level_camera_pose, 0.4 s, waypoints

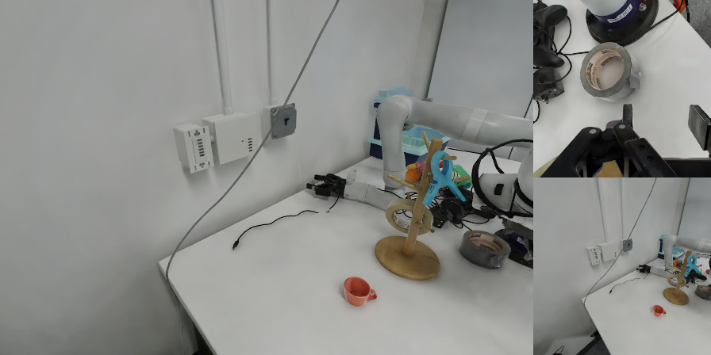R 503 379 417, 45 79 42, 16 39 -91, 53. Camera 547, -2 45 89, 100 4 0
R626595354545579542516539409053

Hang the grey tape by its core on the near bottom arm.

R648607376540586532554506416052
